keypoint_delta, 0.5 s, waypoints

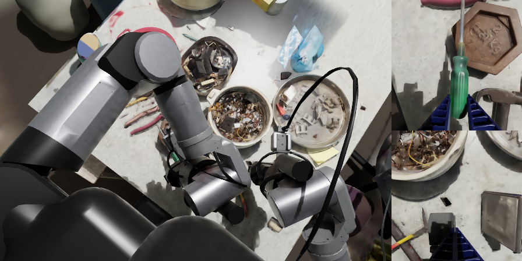R 189 778 43, -2 96 28, 99 5 -9, 1. L -47 806 66, -34 89 29, 82 14 56, 21. Camera 889, 0 98 19, 100 0 0

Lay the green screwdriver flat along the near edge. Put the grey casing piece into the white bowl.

R479489567499502494490502494 L474517473464495472504501489
